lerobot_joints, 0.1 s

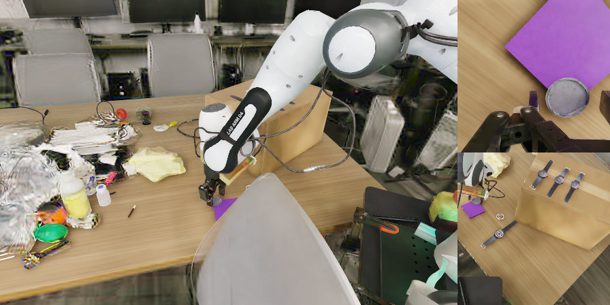R joints -7 62 -2 -90 -1 152 4, 647 -102 23, 0 0 -100, 17 99 0, 58. Camera 309 544 700, 35 -76 -55, -90 -43 3
{"j1.pos": -7.4, "j2.pos": 61.9, "j3.pos": -2.1, "j4.pos": -89.7, "j5.pos": -0.9, "j6.pos": 152.1, "j7.pos": 4.0, "grip.pos": 71}

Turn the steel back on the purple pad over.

{"j1.pos": -6.6, "j2.pos": 57.9, "j3.pos": -2.8, "j4.pos": -100.0, "j5.pos": -1.0, "j6.pos": 167.6, "j7.pos": 4.6, "grip.pos": 71}
